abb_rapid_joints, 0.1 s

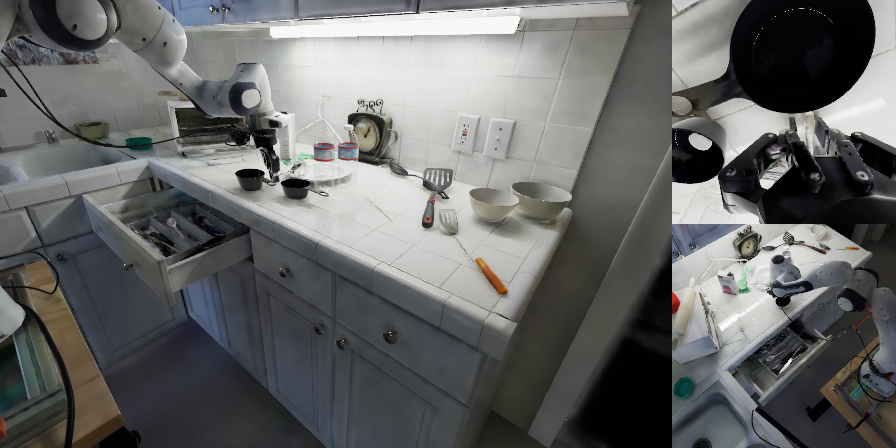R joints 7 44 2 -83 -8 134 35, 748 104 230, 13 -6 -99, 35 94 -1, 25. Camera 127 -760 605, 65 60 -46, 69 -73 1
MoveAbsJ [7.2,44.2,2.0,-82.7,-8.1,133.5,35.3], vmax, fine, tool0;
g_MoveTo 25.3;

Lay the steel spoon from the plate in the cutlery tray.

MoveAbsJ [7.2,45.4,2.2,-81.1,-7.9,133.4,35.1], vmax, fine, tool0;
g_MoveTo 26.1;
